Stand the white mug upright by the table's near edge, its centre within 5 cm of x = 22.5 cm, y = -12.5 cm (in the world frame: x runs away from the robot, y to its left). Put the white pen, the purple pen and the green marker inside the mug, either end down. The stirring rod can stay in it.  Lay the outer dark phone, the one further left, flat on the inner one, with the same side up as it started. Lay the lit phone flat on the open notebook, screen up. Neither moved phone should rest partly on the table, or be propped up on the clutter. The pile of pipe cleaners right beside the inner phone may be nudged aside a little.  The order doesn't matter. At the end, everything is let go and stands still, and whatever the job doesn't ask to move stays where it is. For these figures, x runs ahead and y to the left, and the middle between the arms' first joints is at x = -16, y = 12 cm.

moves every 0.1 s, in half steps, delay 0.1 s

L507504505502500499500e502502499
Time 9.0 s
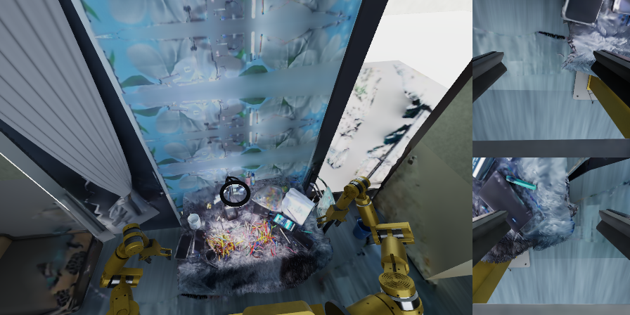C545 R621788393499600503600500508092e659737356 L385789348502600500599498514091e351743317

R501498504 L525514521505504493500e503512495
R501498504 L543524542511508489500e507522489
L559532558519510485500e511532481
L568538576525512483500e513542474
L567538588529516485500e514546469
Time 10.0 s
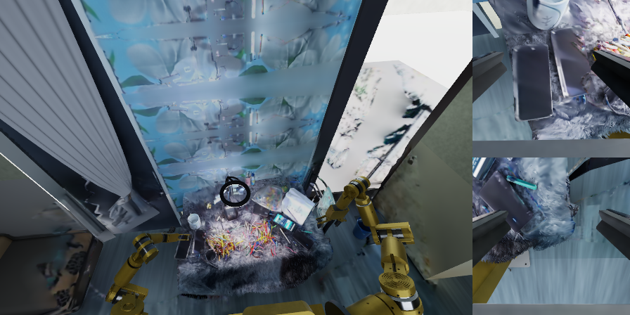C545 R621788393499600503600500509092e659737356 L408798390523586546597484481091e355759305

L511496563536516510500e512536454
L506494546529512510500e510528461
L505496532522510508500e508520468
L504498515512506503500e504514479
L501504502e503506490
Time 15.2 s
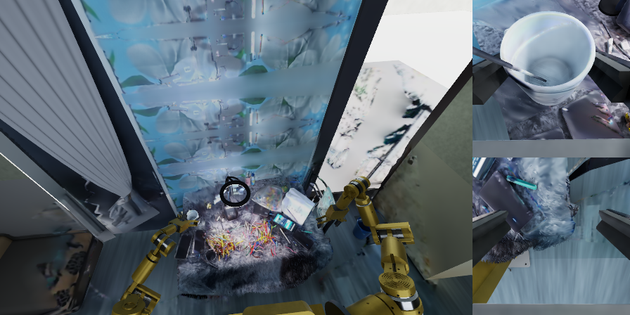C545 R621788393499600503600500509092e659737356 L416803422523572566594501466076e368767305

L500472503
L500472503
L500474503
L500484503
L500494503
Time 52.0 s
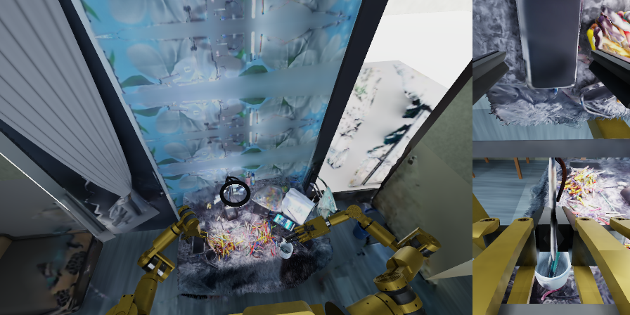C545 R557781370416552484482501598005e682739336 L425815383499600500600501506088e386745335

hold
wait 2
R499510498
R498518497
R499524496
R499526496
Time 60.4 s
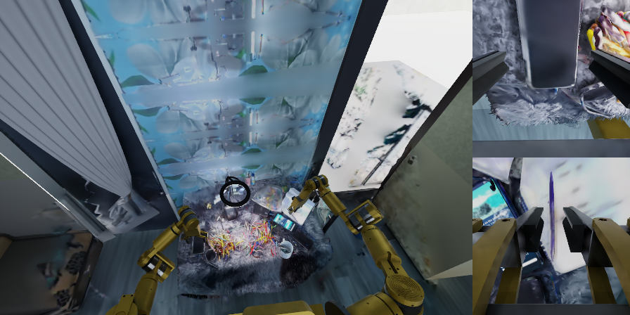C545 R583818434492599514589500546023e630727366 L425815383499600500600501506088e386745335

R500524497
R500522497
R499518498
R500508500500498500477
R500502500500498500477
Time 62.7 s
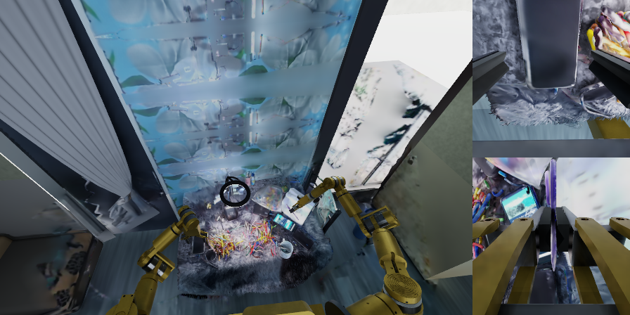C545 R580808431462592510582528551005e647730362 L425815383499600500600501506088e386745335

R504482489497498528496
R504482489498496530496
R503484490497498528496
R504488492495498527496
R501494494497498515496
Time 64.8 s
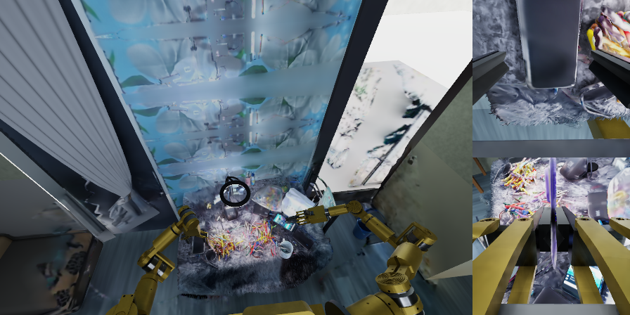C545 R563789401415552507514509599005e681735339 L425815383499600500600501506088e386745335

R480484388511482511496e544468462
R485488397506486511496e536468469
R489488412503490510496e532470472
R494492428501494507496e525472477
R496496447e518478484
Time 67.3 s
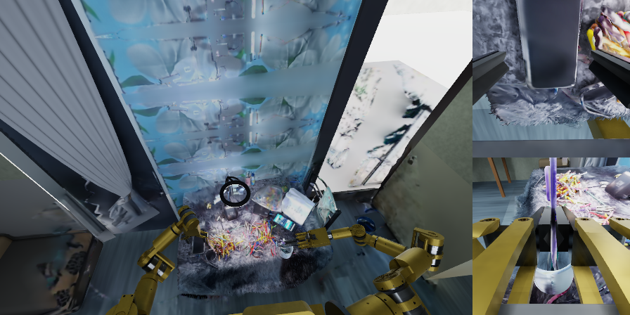C545 R558793371408540499499500600005e691732328 L425815383499600500600501506088e386745335

R502530499
R502528499
R502524499
R502524499
R500520500
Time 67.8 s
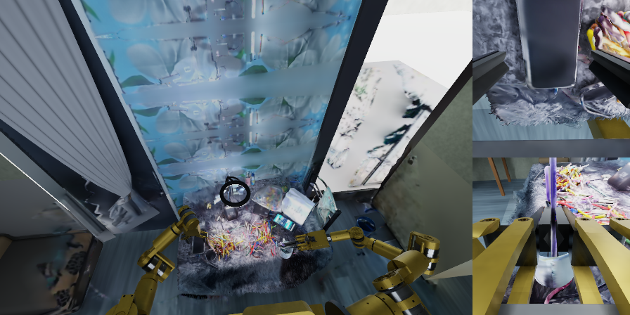C545 R558800370408540499499500600005e689738326 L425815383499600500600501506088e386745335

R499516498
R499508498500500500514
R500504500500500500514
R500500500500500500512
hold
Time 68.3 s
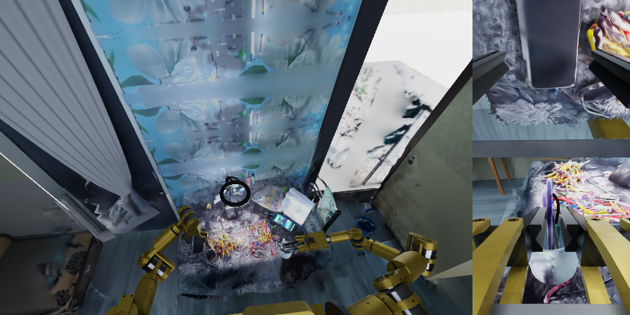C545 R558803371408540499499501600016e688740326 L425815383499600500600501506088e386745335

hold
hold
hold
R503492500
R508484501
R511480501e509492493
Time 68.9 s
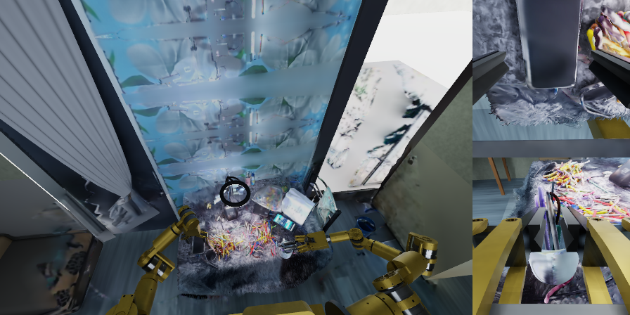C545 R559802370408540499499500600017e688739326 L425815383499600500600501506088e386745335

R511480501e511490491
R512480499
R513480497
R513478500
R513478500
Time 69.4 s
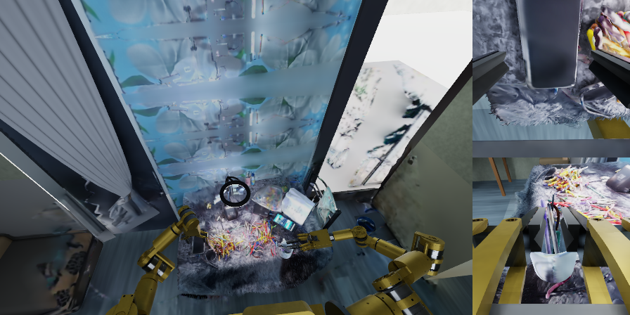C545 R562796370408540498499500600017e691735325 L425815383499600500600501506088e386745335

R513478500502500499540
R513478500502500499540
R514480502501502492540
R517480505502502486539
R518478506503500478527e510452510
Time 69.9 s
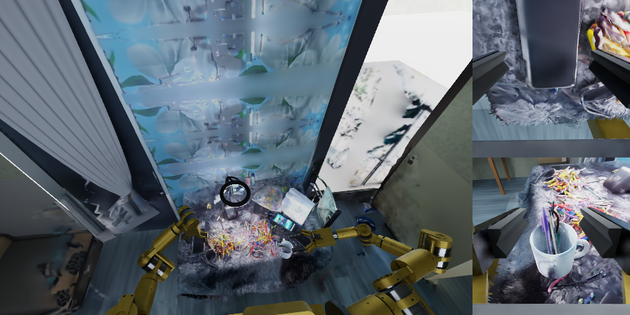C545 R565791370410543499500501600067e694727326 L425815383499600500600501506088e386745335

R516480510503502472514e506454513
R517478515506502469500
R515474516507502467500
R513472520507502467500
R510468523508502468500
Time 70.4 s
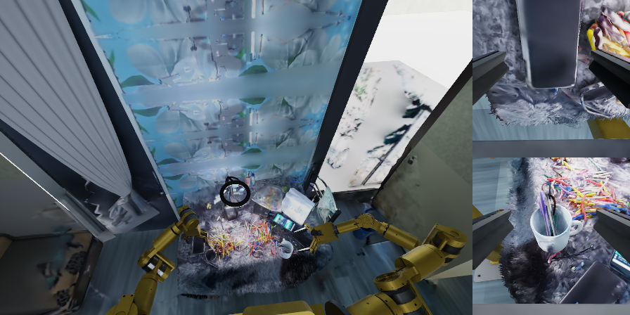C545 R571789371427568501503502600087e694718331 L425815383499600500600501506088e386745335

R503466520509502473500
R499466518509500475500
R494476512506498488500
R486484508
hold
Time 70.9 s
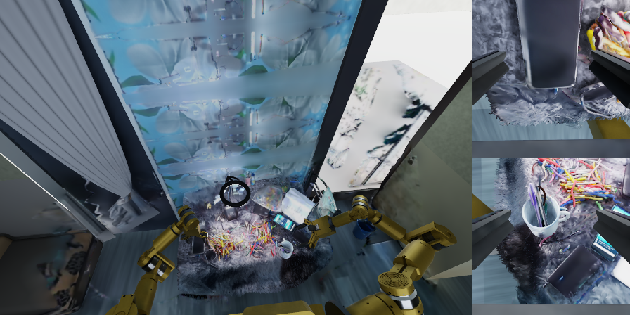C545 R572783375442582505504496600087e685723341 L425815383499600500600501506088e386745335

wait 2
R497502510500502500500e494504505
R496508537499508498500e483512514
R492516567498516497500e469524525
R488524591496522498500e452532533
R483534605493528495500e438536541
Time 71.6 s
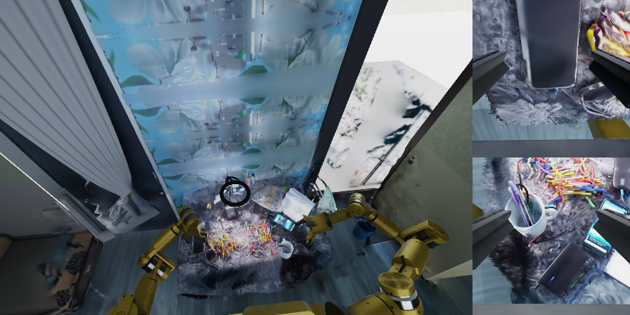C545 R572787385445583509512497599087e680726344 L425815383499600500600501506088e386745335

R483548608491530492500e422534549
R478554599489528489500e410530551
R479564586485530484500e398524552
R478562569485528481500e393516549
R481560550485526478500e395506542
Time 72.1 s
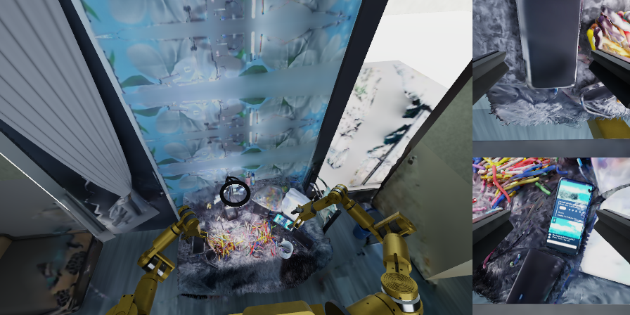C545 R571803412460591514541503591087e659733356 L425815383499600500600501506088e386745335

R483554534487522477500e399498534
R486544518490518477500e407494528
R491530507492514481500e424492520
R494520502493508485500e442490513
R494510499495504491500e463492509
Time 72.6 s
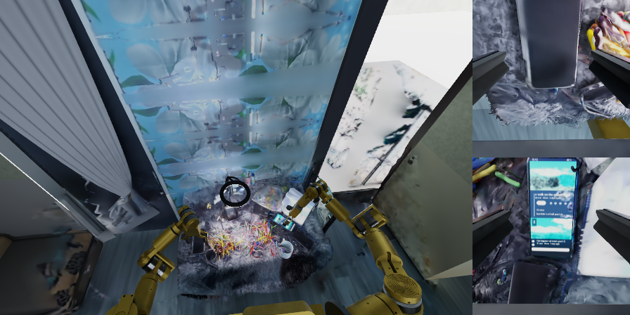C545 R570816419482598510558502582087e637733363 L425815383499600500600501506088e386745335

R494502499e485496504
hold
hold
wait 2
R498508501500500500494
R497518502500500500494
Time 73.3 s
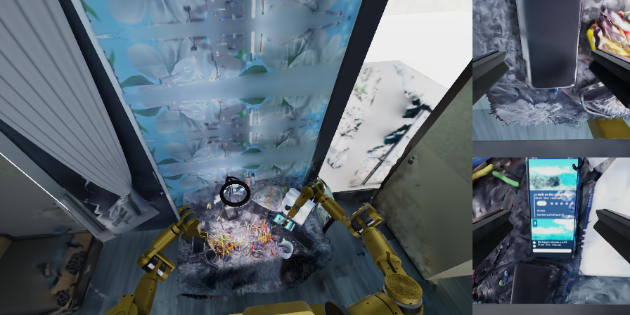C545 R570816419485598509559501581087e632732364 L425815383499600500600501506088e386745335

R497524502
R496524501
R497518500
R497514500
R497516500
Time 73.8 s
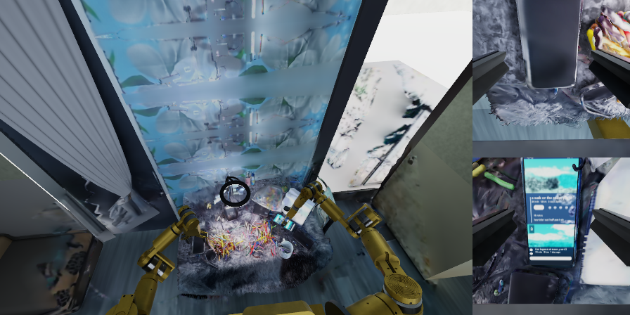C545 R569821420485598510559501581082e631733364 L425815383499600500600501506088e386745335

R497516500
R500512500
R498510501
R497512500
R497512500
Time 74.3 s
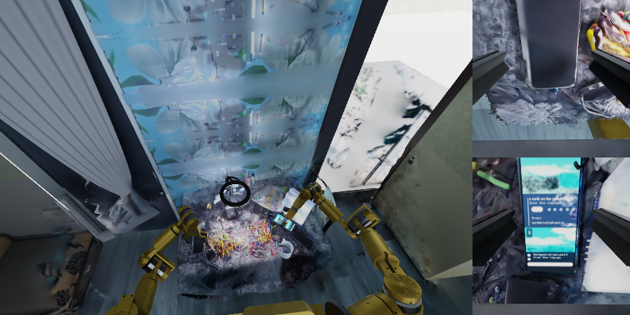C545 R568824420485598510559501581082e630734363 L425815383499600500600501506088e386745335

R499510498
R500508500
R500508500
R499508498
R500508500
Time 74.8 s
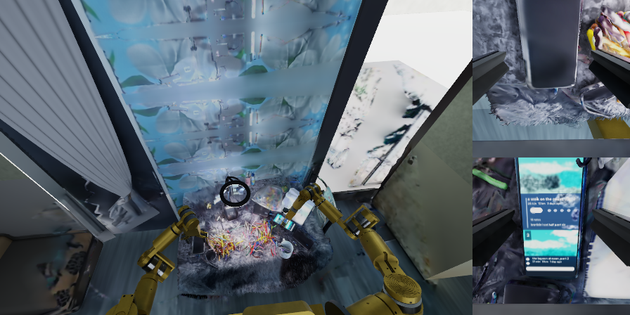C545 R568826420485598510559501581082e629735363 L425815383499600500600501506088e386745335

R500506500
R498504497500502500500
R498502494
R499502496
R500502497500502500500
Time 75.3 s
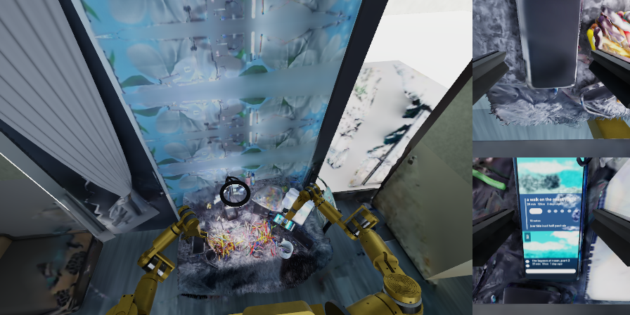C545 R568827420485598510559501580082e629736363 L425815383499600500600501506088e386745335

R499502496
R498502494500504500500
R498502494
R499502493
R498502494500502500500
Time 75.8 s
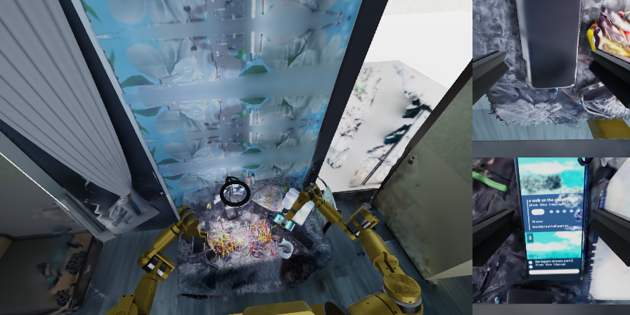C545 R568827420485598511561500579082e630736362 L425815383499600500600501506088e386745335

R498502494500504500500
R499502493
R499502496499502498500
R498502497
R497498500
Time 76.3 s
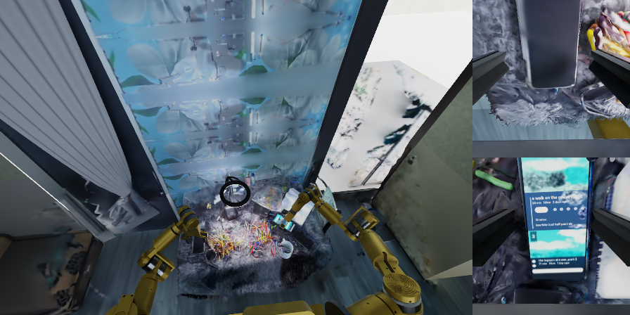C545 R567828418486598511563501578082e630737362 L425815383499600500600501506088e386745335

R500500500
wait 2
R500498500500500500495
R500494500500500500495
R500496500500500500489
R500498500501502502489
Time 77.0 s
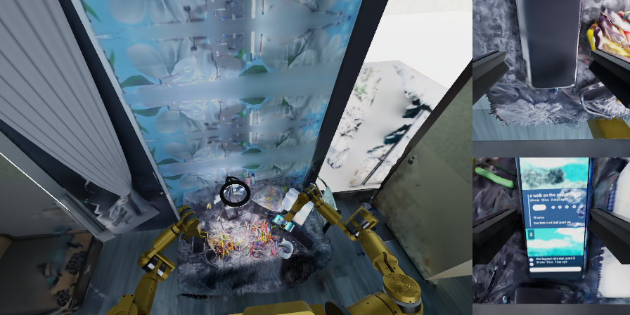C545 R567828418486599510563501577077e630737362 L425815383499600500600501506088e386745335

R500500500501502502489
R502502499500500500489
R502500499499500498494
R500498500500500500494
R498492501495500494494
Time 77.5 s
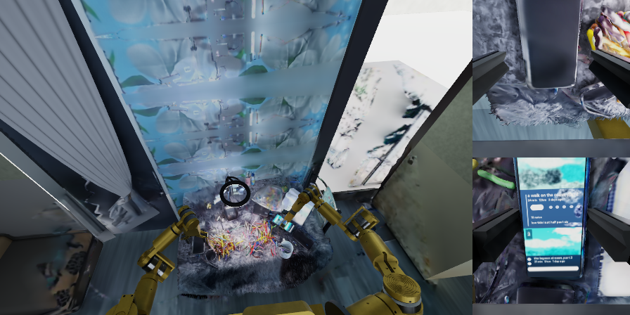C545 R567827417486598510564501577072e629737362 L425815383499600500600501506088e386745335

R503488500488500484504
R498484494490500487500
R500484490494500492500
R505492493
R505494493
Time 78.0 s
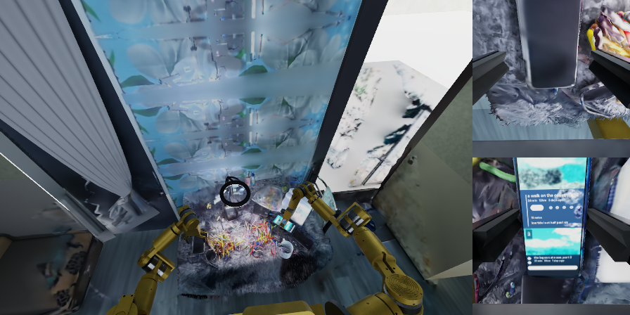C545 R568825416495600503564501577072e621732364 L425815383499600500600501506088e386745335

R510498490
R514498492
R514494492502500503500
R514490489504500505500
R515484490505500506500
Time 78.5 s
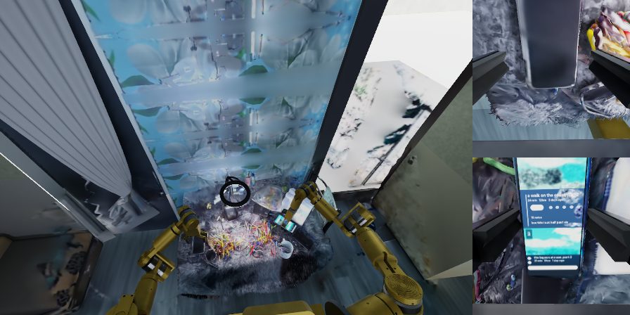C545 R570823414493600505564501577072e626733364 L425815383499600500600501506088e386745335

R508480494507500509500
R508482497509500508500
R509482495508500507500
R507490499
R506498501
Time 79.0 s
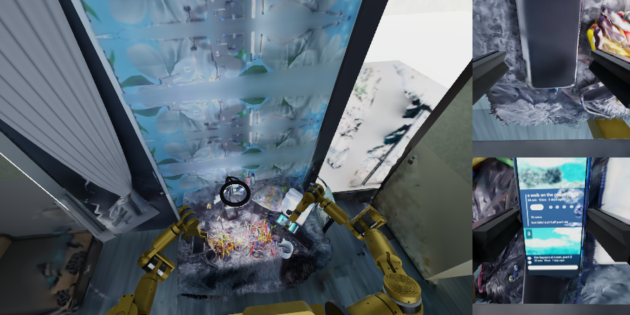C545 R572818412487599511564500577072e637735362 L425815383499600500600501506088e386745335

hold
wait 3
R502500509e498498501
R510500528e494490505
R521498549e492482509
R532498566e489476511
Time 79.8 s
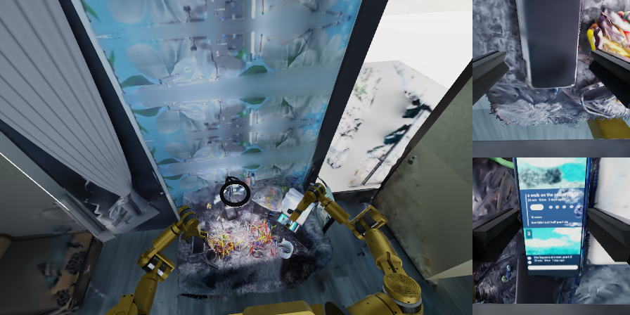C545 R574819416487599510563500577072e637734363 L425815383499600500600501506088e386745335

R539496571e486470514
R544496572498504501500e486466514
R548496564e484468512
R545496554e487472510
R534496537e493478508
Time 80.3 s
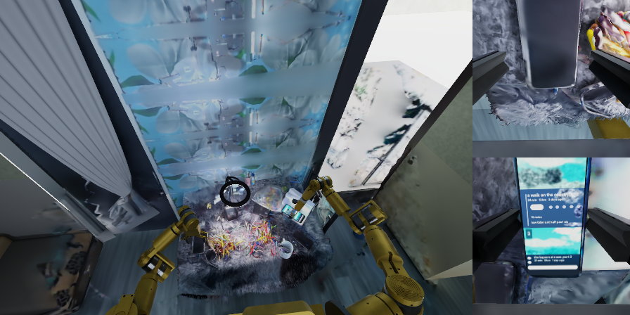C545 R585819433486599510564501577072e633727366 L425815383499600500600501506088e386745335

R521498519e498486504
R506498508e503494500
hold
hold
hold
